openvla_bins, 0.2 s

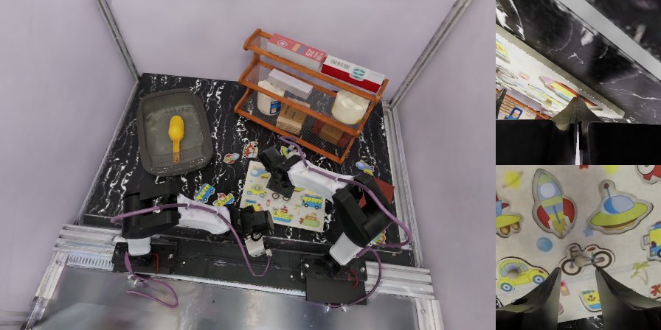R 117 90 1014, 15 13 98, 90 39 -19, 34. L 10 163 1005, 28 6 96, -86 47 22, 0. Camera 975, 1 -48 -88

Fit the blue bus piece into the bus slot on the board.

107 122 119 119 112 97 104 128 128 128 128 128 128 0
